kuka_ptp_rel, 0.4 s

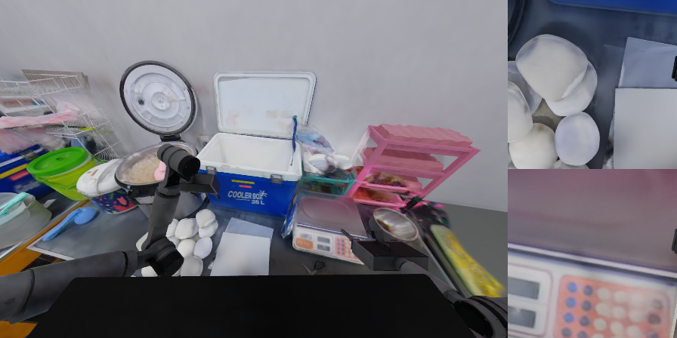R joints 66 -70 -68 -138 28 64 3, 407 -409 193, 81 -2 -59, -3 -100 0, 92. L joints -124 -111 123 -108 7 131 -27, 546 202 246, 31 -6 -95, -11 -99 2, 92. Torso joints 666. Base. Camera 139 -2 746, 77 -1 -64, -1 -100 0

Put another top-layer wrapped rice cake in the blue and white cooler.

L: PTP_REL {A1 4.82, A2 2.83, A3 -6.10, A4 11.55, A5 0.46, A6 -7.95, A7 -4.06}
